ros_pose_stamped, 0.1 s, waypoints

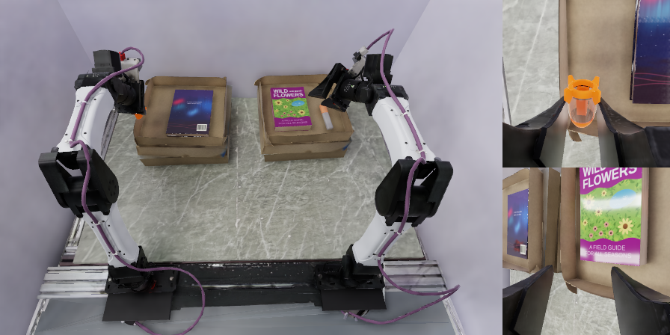R 492 -232 267, 72 46 -52, 4 -77 -64, 59. L 488 349 208, 62 0 -78, -3 -100 -2, 27. Camera -122 7 858, 51 -3 -86, -2 -100 2
right_pose: {position: {x: 0.4920, y: -0.2319, z: 0.2665}, orientation: {x: -0.863, y: 0.117, z: -0.376, w: 0.317}}
right_gripper: {position: 0.0588}
left_pose: {position: {x: 0.4878, y: 0.3492, z: 0.2079}, orientation: {x: -0.944, y: 0.015, z: -0.328, w: 0.004}}
left_gripper: {position: 0.0270}

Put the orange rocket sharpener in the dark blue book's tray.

right_pose: {position: {x: 0.4917, y: -0.2319, z: 0.2656}, orientation: {x: -0.861, y: 0.115, z: -0.379, w: 0.320}}
right_gripper: {position: 0.0592}
left_pose: {position: {x: 0.4826, y: 0.3342, z: 0.1853}, orientation: {x: -0.950, y: 0.014, z: -0.311, w: 0.004}}
left_gripper: {position: 0.0116}
